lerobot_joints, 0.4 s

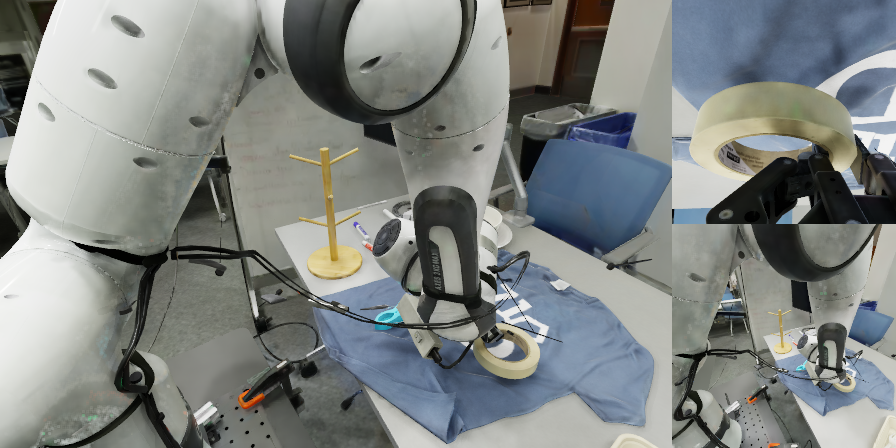R joints -27 38 23 -123 -138 153 140, 600 -34 63, 61 -22 -76, 34 94 0, 22. Camera 87 -339 619, 44 76 -48, 84 -53 -7
{"j1.pos": -27.5, "j2.pos": 38.0, "j3.pos": 22.9, "j4.pos": -123.3, "j5.pos": -137.8, "j6.pos": 153.2, "j7.pos": 140.2, "grip.pos": 25}

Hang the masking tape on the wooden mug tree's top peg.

{"j1.pos": -18.5, "j2.pos": 29.5, "j3.pos": 29.6, "j4.pos": -133.6, "j5.pos": -132.0, "j6.pos": 132.7, "j7.pos": 141.8, "grip.pos": 0}
